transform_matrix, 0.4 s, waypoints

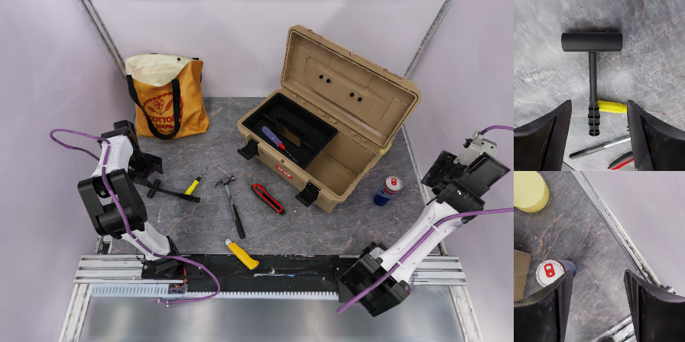R 199 -476 250, 69 -42 -59, -52 -86 -1, 56. L 281 396 92, 6 13 -99, 96 -28 2, 56. Camera -166 9 954, 49 3 -87, 1 -100 -3
right matrix: 0.501 -0.518 0.693 0.199 -0.310 -0.855 -0.415 -0.476 0.808 -0.007 -0.590 0.250; gripper: 0.056
left matrix: 0.275 0.960 0.060 0.281 0.952 -0.281 0.126 0.396 0.138 0.022 -0.990 0.092; gripper: 0.056

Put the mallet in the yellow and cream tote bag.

right matrix: 0.501 -0.518 0.693 0.199 -0.310 -0.855 -0.415 -0.476 0.808 -0.007 -0.589 0.250; gripper: 0.057
left matrix: 0.283 0.959 0.019 0.277 0.953 -0.283 0.110 0.403 0.111 -0.013 -0.994 0.063
